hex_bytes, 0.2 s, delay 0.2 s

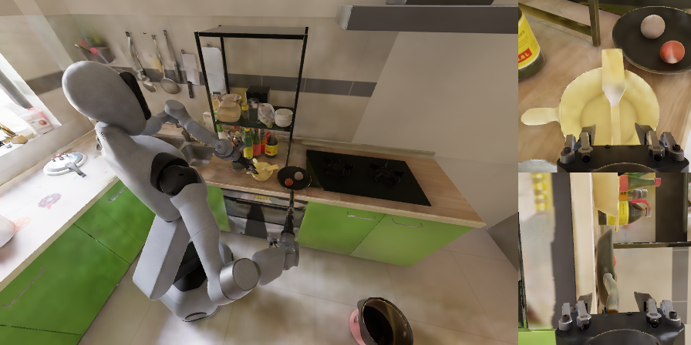R 180 826 594, 21 0 98, 0 -100 0, 60. L -19 794 841, 59 78 19, 32 0 -95, 56. Camera 861, 0 69 72, 100 0 0

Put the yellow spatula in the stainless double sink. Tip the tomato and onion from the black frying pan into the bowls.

8047F682A7DF80580B5447F7802807800800800610
